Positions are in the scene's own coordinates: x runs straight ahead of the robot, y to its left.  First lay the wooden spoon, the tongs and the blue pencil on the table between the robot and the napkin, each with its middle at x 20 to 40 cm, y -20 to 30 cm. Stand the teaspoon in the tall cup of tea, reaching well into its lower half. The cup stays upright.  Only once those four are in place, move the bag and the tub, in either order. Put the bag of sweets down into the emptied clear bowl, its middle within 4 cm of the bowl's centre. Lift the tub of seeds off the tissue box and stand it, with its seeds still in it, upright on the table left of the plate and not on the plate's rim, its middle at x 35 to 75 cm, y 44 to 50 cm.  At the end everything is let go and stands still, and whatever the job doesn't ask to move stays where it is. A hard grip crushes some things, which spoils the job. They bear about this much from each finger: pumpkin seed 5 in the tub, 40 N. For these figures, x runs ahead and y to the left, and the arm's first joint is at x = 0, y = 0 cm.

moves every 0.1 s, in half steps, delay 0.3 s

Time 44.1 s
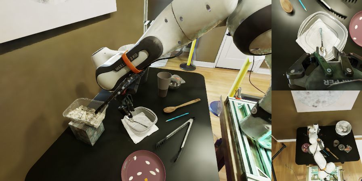C537 R494625369535593491482498402046e569505335

R502500503
R502496503
R504496502
R504496502
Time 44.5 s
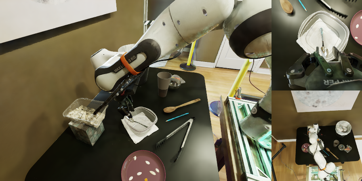C537 R494626370536593492480499402046e568507336

R504496502
R504498502
R503498501
hold
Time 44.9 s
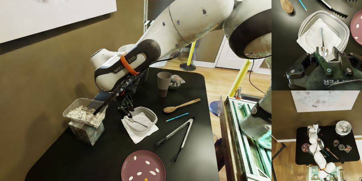C537 R494626370536593492481499402046e568507335

hold
hold
hold
hold
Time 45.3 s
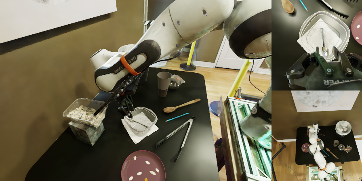C537 R494626370537593493481500402046e568507335

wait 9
R513520501500494500475
R523538502500490500475
R532562500500490500478
R531578499501490502488
R517570496502492503500
R500556493502492506500
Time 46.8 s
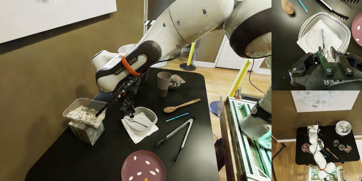C537 R496628370538592493482500402028e568507335

R491536497502492506500
R487524502502494506500
R487516506501494504500
R487516509501496504500
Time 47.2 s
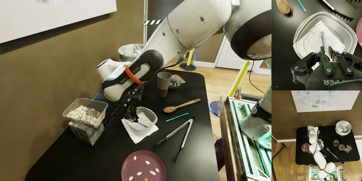C537 R500636368539592493483499401020e568508335

R487516509501496504500
R487516509501496504500
R492520510
R500524510503498501500
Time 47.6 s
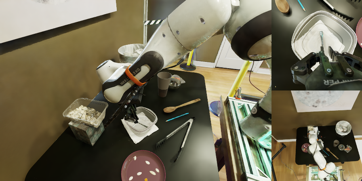C537 R500636367538592493484499401020e568508334

R500518507
R499512506
R497504502
R494500502
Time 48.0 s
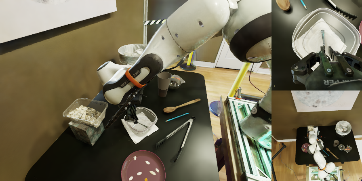C537 R500639368538592494486499401020e567509334

R494500502
R494500502
R496502501
hold
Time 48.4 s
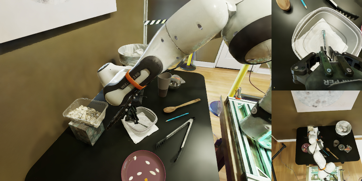C537 R500640369538592495486500401020e567510334

hold
hold
hold
hold
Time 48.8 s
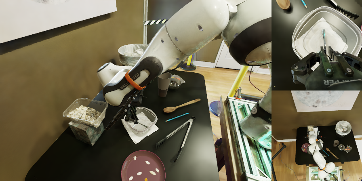C537 R500640369537593495486500401020e567510333

hold
hold
R502498499500500500479
R501498497500500500479
R501498497500500500482
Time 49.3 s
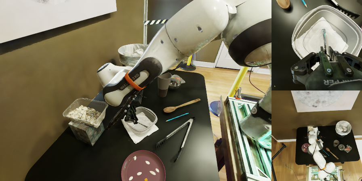C537 R499640369537593495486501401020e567511333

R502498499500500500492
R502498499500500500492
R502498499500500500492
R508476494
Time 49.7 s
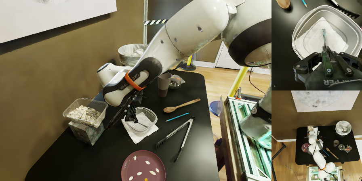C537 R499640369537593495486501401008e567510333

R516452492
R524404496499502503492
R533360499499504503492
R539326515501510509492
R543306529503514515492
R563318554505520521492
R585336573507524524492
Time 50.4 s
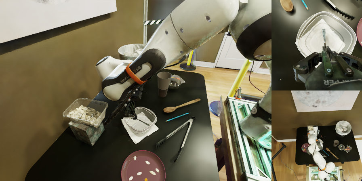C537 R498630370535594496485502401008e570504332

R605376595508524526492
R616410607508522526492e646376570
R621440614508522526492e642396578
R619454615506520527492
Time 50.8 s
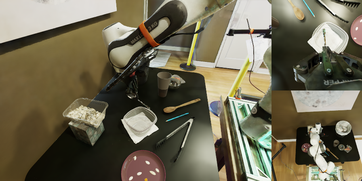C537 R502603381524597498477503403008e583487334

R614458618506520530492
R610456619506520530492
R605456620506520530492
R601454617506518530492
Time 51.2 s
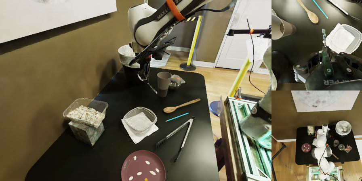C537 R516593402511599502466506406008e599474343

R595456615504518531492
R590456611504516531492
R577462595505512528492
R566468583505508525492
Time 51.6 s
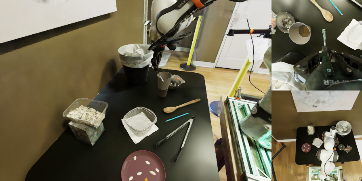C537 R531587425499600506455505411008e613467352

R543484553503504519492
R524498532503502515492
R507504510502498511492
R498506497502498506492
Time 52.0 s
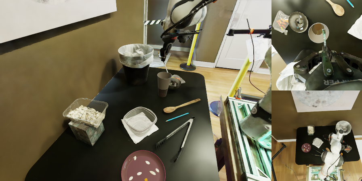C537 R543582442487599510446501416008e624465358

R496504493
R496504493
R496502493
R496502493
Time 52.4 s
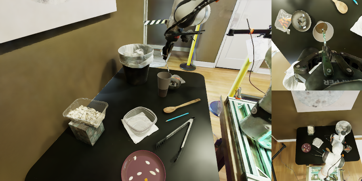C537 R546581446484598511445500416008e627465359

R499506491
R502508492
R503506493
R501502494
